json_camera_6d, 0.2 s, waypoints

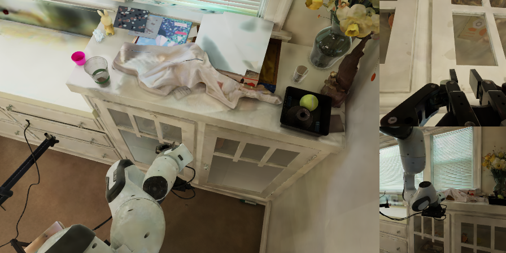R -52 77 1046, 13 -27 95, -98 -18 8, 23. Camera 887, 0 -45 -89
{"arm": {"position": [-0.052, 0.077, 1.046], "rotation": [-0.146, 0.946, 0.289, -0.981, -0.175, 0.080], "gripper": 0.023}}

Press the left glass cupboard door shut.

{"arm": {"position": [-0.051, 0.078, 1.045], "rotation": [-0.139, 0.947, 0.290, -0.982, -0.169, 0.081], "gripper": 0.064}}
